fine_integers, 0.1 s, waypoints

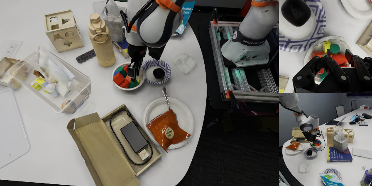R 490 200 80, 6 31 -95, 25 92 31, 43. Camera 440 581 666, 4 -45 -89, -100 -8 0
49042,19984,8038,4083,30554,4929,4321

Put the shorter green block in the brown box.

49747,20091,5778,4316,30406,4683,4369
